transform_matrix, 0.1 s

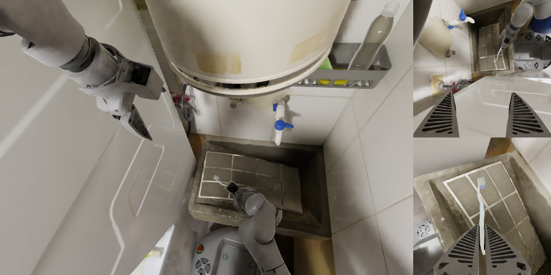R 494 32 49, 37 30 -88, 87 -43 22, 10. L 476 232 585, 33 0 -94, -94 0 -33, 119. Camera 196 -46 978, 50 27 -83, 28 -95 -14
right matrix: 0.315 0.875 0.368 0.494 0.849 -0.433 0.303 0.032 0.425 0.217 -0.879 0.049; gripper: 0.010
left matrix: 0.000 -0.944 0.329 0.476 -1.000 -0.002 -0.004 0.232 0.005 -0.329 -0.944 0.585; gripper: 0.119

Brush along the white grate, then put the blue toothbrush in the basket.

right matrix: 0.258 0.871 0.418 0.539 0.883 -0.388 0.264 0.026 0.392 0.301 -0.869 0.031; gripper: 0.004
